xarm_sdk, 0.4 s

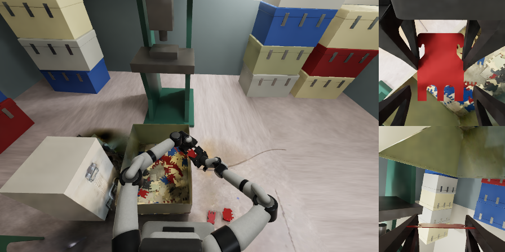R 521 -73 486, 65 67 -36, -75 65 -15, 52. L 535 -48 516, 9 -11 -99, -76 64 -14, 69. Camera -45 -35 1349, 69 -1 -72, 2 -100 3
right.set_servo_cartesian([520.9, -73.5, 486.2, -156.9, 67.1, -109.6])
right.set_gripper_position(493)
left.set_servo_cartesian([535.4, -48.1, 515.6, -172.0, -1.6, -130.4])
left.set_gripper_position(653)

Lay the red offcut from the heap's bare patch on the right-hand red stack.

right.set_servo_cartesian([521.2, -73.7, 486.3, -156.9, 67.1, -109.6])
right.set_gripper_position(416)
left.set_servo_cartesian([534.5, -45.9, 526.7, -171.5, -2.0, -130.5])
left.set_gripper_position(665)
